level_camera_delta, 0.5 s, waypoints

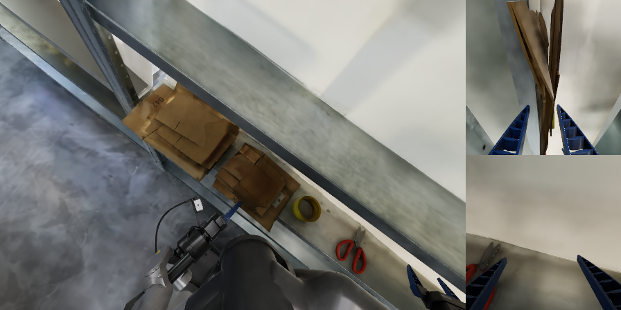R 726 611 -132, 31 60 73, 93 -2 -37, 101. L 146 719 84, 72 4 69, 3 -100 3, 38. Camera 735, 17 92 35, 98 -18 0

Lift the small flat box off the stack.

L489500488500500500503
